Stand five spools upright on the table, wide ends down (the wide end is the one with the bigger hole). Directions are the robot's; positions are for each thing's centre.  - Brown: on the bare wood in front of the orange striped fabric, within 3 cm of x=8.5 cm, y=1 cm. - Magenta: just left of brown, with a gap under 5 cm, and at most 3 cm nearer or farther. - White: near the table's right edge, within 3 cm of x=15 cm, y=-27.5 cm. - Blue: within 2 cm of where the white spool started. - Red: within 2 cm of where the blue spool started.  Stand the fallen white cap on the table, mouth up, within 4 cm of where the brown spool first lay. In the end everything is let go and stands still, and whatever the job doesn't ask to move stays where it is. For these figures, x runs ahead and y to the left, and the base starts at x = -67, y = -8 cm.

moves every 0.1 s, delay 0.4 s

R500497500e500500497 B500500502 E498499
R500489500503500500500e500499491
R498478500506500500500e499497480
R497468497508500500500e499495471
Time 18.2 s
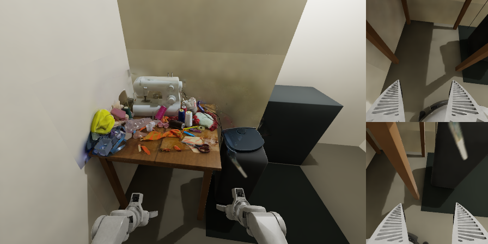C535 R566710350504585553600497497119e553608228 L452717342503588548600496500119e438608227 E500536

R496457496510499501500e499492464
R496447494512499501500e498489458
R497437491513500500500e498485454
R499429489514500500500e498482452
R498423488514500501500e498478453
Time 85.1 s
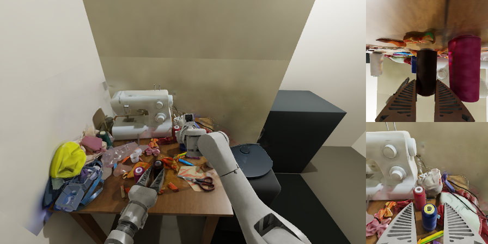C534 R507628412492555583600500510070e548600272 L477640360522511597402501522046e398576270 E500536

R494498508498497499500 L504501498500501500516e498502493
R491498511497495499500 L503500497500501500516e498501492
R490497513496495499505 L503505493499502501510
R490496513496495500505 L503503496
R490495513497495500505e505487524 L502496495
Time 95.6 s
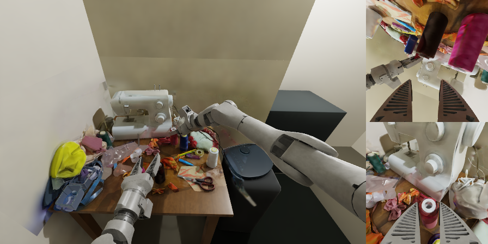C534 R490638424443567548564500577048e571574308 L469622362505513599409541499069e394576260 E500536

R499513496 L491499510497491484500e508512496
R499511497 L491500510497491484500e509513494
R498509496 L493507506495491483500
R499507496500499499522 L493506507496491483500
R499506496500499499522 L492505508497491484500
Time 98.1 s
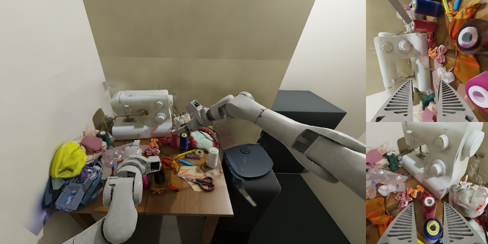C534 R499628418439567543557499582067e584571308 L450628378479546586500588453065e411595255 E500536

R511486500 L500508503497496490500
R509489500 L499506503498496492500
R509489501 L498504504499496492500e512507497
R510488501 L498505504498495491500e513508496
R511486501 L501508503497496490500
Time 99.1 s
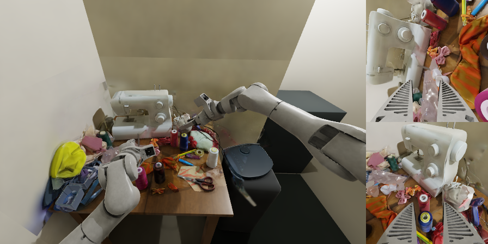C534 R508619418439567543557499582067e592567307 L446632383480557579532581450065e420600253 E500536

R509496499 L502506502498498493500
R509494500 L501504503499497493500
R509492501 L501504503499497493500e511505500
R508491501 L501503503499497494500
R507491501 L504504502498498495500
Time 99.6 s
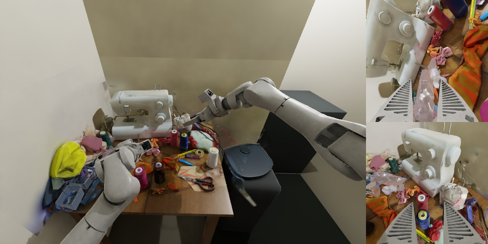C534 R512615418439567543557499582067e594566307 L444634384482562576545574451065e424602254 E500536

R506492501 L503504502499499495500
R505493501 L501502502500499496500
R504493501 L502502501499499496500
R504493500 L502503501499499496500
R504493500 L502502501499498496500e510504500
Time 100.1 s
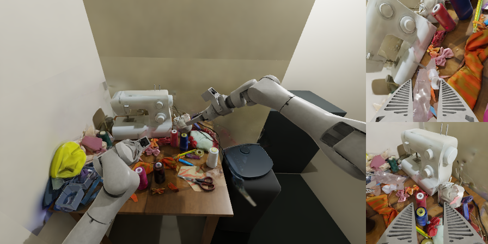C534 R516612418439567543557499582067e596565307 L443636386483565574554569452065e427603255 E500536

R503494500 L502502501499498497500e511504500
R503494501 L504502501499499497500
R502494500 L502501502
R503495501 L501500502500500498500
R502495500 L502500502500500498500
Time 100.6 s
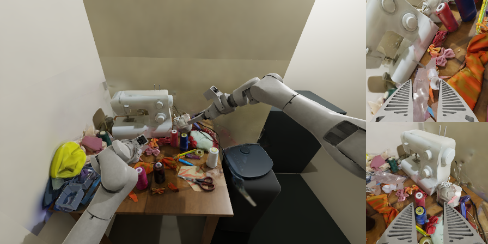C534 R518611418439567543557499582067e597564307 L443637386485567573559565453065e429604255 E500536

R502495500 L503500502500500498500
R502495500 L503501501500500497500
R502494500 L503501501
R502494500 L503501501499499498500
R501494500 L504501501
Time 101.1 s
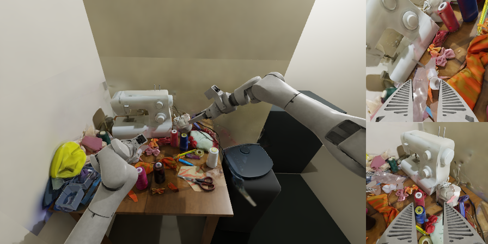C534 R519610418439567543557499582067e597564307 L442638386485567572562564454065e430604255 E500536

R501495500 L502500502500499498500e507502500
R501494500 L502500501e507502498
R502494500 L502501501500500498500
R502495500 L501501501500500498500
R501496500 L502501501
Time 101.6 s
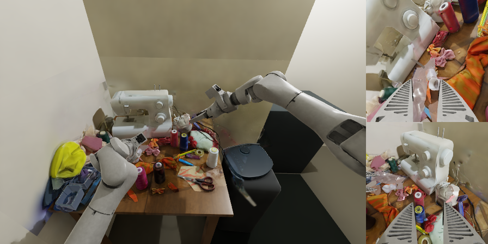C534 R520609418439567543557499582067e598563307 L442638387486568572564561454065e431605256 E500536

R500496500 L504501500
R499496500 L504501500
R499496500 L504501500
R500497500 L503501500
hold
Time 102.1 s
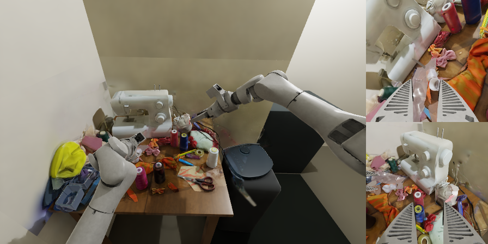C534 R520609418439567543557499582067e598563307 L442638387486568572566560455065e432605255 E500536

hold
hold
hold
L496502502499497496500e503500505
L486509506497490487500e509500512
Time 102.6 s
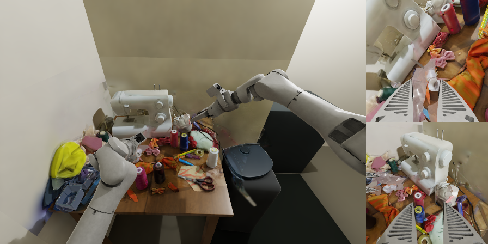C534 R520608418439567543557499582067e598563307 L442638387487568572566560455065e433605256 E500536

L481517511495484477500e516500520
L489521512494482470500e521499524
L503519510494484470500e521498523
L510511507497490478500e515498517
L508502504499496490500e507499507
L502499501
hold
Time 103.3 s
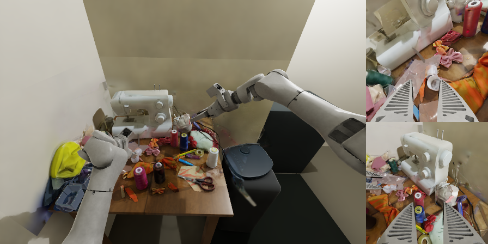C534 R520608418439567543557499582067e598563307 L436648390499578563592526470065e438605262 E500536

L498499500
L498499500
hold
hold
hold
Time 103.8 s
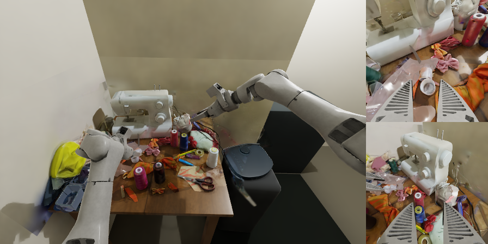C534 R520608418439567543557499582067e598563307 L439649391504578563595517473065e441605265 E500536

hold
L497503504498504494500
L495505508496508487500
L493501508498505491500
L497502509499503496500
L504508509499504495500e483492507
L502507509499503496500e480491506
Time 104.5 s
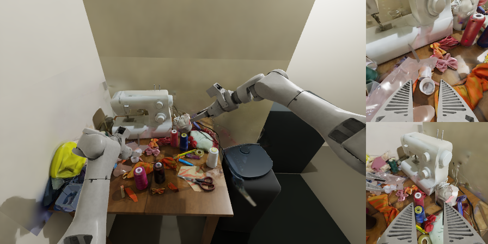C534 R520608418439567543557499582067e598563307 L438651392515579559595506468065e438603267 E500536

L496508508
L500509508
L505509509
L505509509e496497503
L505509510e494497503
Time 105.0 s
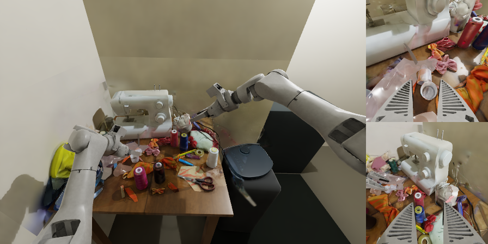C534 R520608418439567543557499582067e598563307 L438654396522580557593500464065e431600271 E500536

L500510508
L502507507
L505505507
L503502505501501499495
L502500502501501499495
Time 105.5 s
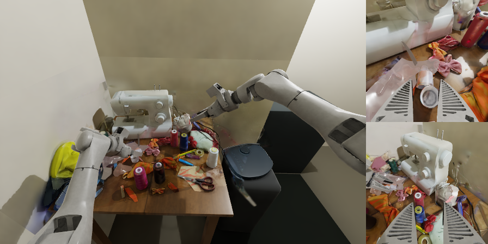C534 R520608418439567543557499582067e598563307 L439660400522580556593500465065e431599273 E500536

L501499501501500500492
L501499501501500500492
L501499500500500500492
L501500500500500500492
L501500500500500500492
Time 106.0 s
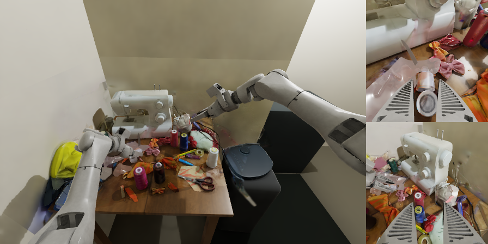C534 R520608418439567543557499582067e598563307 L440661401522579557593500464058e431599274 E500536

L501499500500500499492
L501499500500500499492
L500500500500500500492
L500500500500500500495
L500500500500500500506
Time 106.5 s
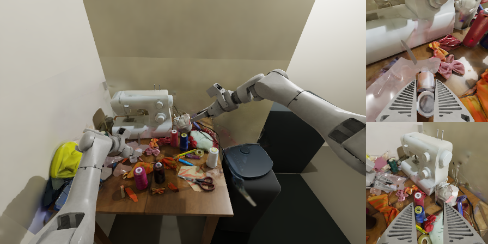C534 R520608418439567543557499582067e598563307 L440661401522579557593500464042e432599274 E500536

L500494502
L501488503
L500488504e491494504
L498487503e490494504
L496486502
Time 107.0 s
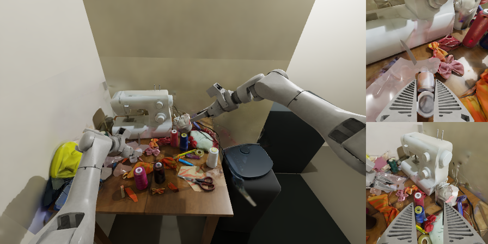C534 R520608418439567543557499582067e598563307 L440660401523579557593499464042e431598274 E500536

L499487502
L500487502
L499486501
L497488501
L497487502
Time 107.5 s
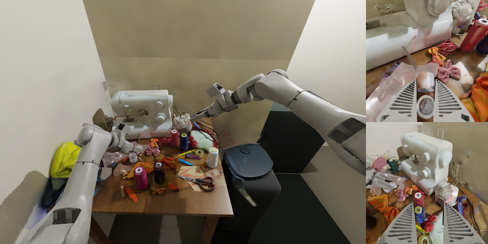C534 R520608418439567543557499582067e598563307 L441654403523579557593499464042e428596276 E500536

L498485502e489492504
L497487502e489493503
L495493501
L499498501
L501499500
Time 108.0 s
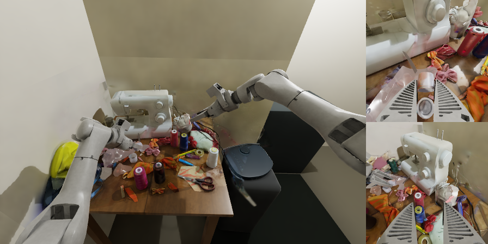C534 R520608418439567543557499582067e598563307 L442649403523579557593499463042e427595278 E500536

hold
L506500500500506506500
L511501500500512512500
L508499501500514515500
L505498502500513515500
L505497503500513515500
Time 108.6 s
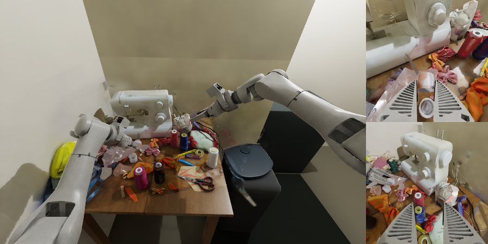C534 R520608418439567543557499582067e598563307 L443647403522580556592502461042e423592280 E500536

L506498503500514515500e485480513
L506498503500514515500e485479514
L503496504501513516500
L506495504501514515500
L507495504501514515500
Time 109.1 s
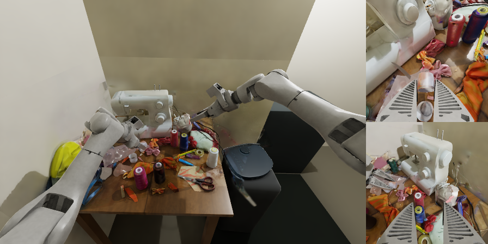C534 R520608418439567543557499582067e598563307 L449648402516585550578520441042e420587284 E500536

L506495504501514515500e494477517
L508496504501514515500e494475518
L504492507501513515500
L507492507501513514500
L508493506501514514500
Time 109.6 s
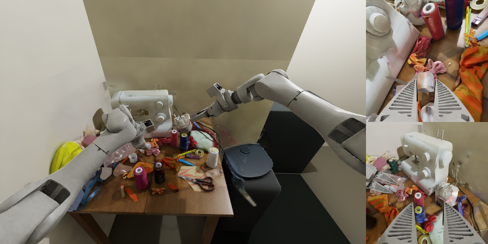C534 R520608418439567543557499582067e598563307 L455650401505589546549538422042e417578292 E500536

L510495505501514515500e504477519
L509496505501514515500e505474520
L507490509501513514500
L510491508501513514500
L512493506501514514500
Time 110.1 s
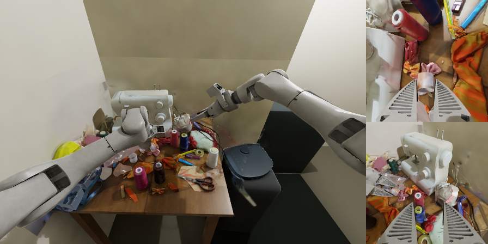C534 R520608418439567543557499582067e598563307 L460650401494589546520546413042e417570299 E500536

L513495505501515514500e512478517
L512495505500515514500e514475518
L511489509501514514500
L514492507501514514500
L515495505501514514500
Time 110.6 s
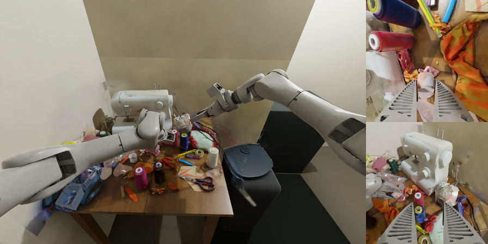C534 R520608418439567543557499582067e598563307 L466651401482586548482545412042e423560308 E500536

L514495505501514514500e521479514
L514496504500515514500e523476515
L515489509501514514500
L516492507501515514500
L516495504501515514500
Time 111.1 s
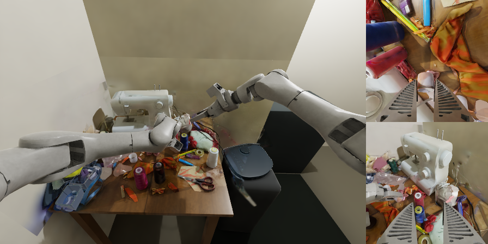C534 R520608418439567543557499582068e598563307 L471652401473581552451535420042e431553315 E500536

L515498503500515514500e526482508
L515499504500515514500e530480508
L517493509501515514500
L517498505501515514500
L512506503500510510500
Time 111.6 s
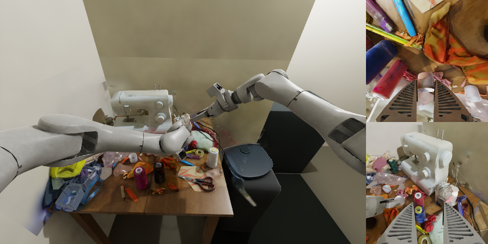C534 R520608418439567543557499582068e598563307 L477652402468574559425518436042e441546319 E500536

L508510502500505505500e522497501
L506513501500504503500e521497500
L508508504502504502500
L506509503501503502500
L504510500
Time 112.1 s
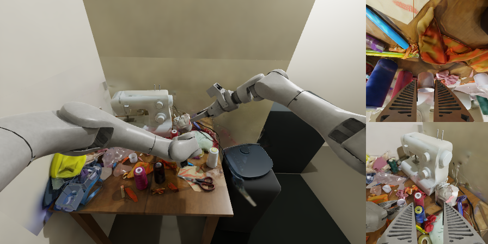C534 R520608418439567543557499582068e598563307 L482653404466568565413503451042e452542321 E500536

L503508500e515499499
L502506499e515495499
L504499503
L503499502501500500522
L500499501501500500522
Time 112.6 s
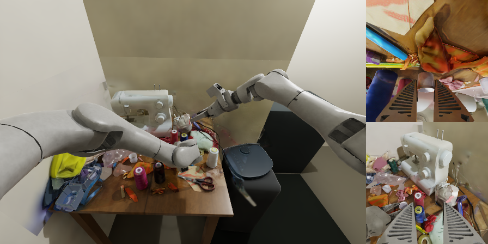C534 R520608418439567543557499582068e598563307 L483658404467567566411501455042e458543321 E500536

L500500500500500500513
hold
hold
hold
hold
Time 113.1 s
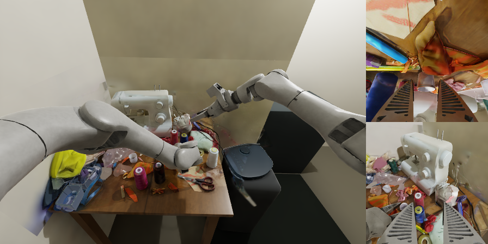C534 R520607418439567543557499582068e598562307 L484659405467566567411501455062e462542321 E500536

L502495497
L503490494
L503486494e507482502
L503485495e510480501
L508481498
L507483496
L503485494
L502489496e511484499
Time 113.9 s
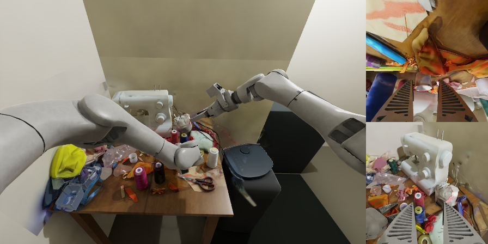C534 R520607418439567543557499582068e598562307 L484656401466567566411500455062e463538321 E500536

L501489497501500500508e513482498
L507483499502501500508
L506484496
L504485494
L504485494e511480497
